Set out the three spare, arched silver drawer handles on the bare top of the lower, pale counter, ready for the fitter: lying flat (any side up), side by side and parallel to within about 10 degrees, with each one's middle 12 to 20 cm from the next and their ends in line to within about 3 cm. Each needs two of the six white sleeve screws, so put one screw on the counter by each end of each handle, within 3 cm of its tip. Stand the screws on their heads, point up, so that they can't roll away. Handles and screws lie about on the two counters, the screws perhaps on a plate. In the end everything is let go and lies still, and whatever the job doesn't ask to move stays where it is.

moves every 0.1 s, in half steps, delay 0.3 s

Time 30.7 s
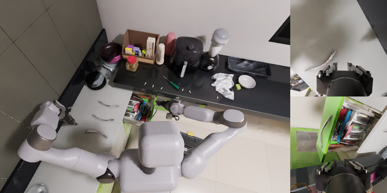C558 R536792419460568561409466479021e628698327 L377785365515598514435499576027e398656290

R633466518511482478500e541550411
R632468530507488481500e529548432
R631466538506494485500
R633468545504500489500
R633472550501506492500
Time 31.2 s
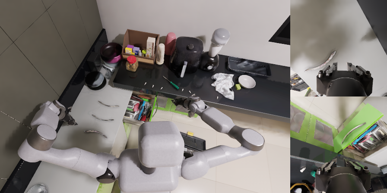C558 R568784420461572558412489454021e641704304 L377785365515598514435499576027e398656290

R623478548498508493500
R614478544498506493500
R586484533500504496500
R563488525501506498500
R532494512
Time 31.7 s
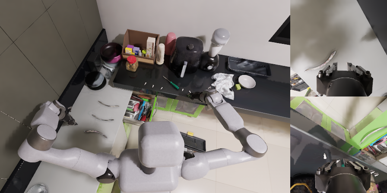C558 R597778430467574558411496454021e642707299 L377785365515598514435499576027e398656290

R514496508
R503498503
hold
hold
hold
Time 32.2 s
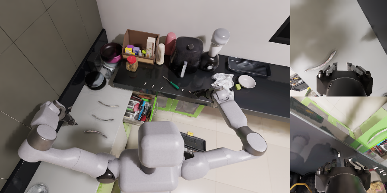C558 R605776433469574559410497457021e641705302 L377785365515598514435499576027e398656290

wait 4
R494520515
R486540529499498497500
R488552525
R494548521
R497538512
R498526506
R499512502499500502479
R501506498500500500479
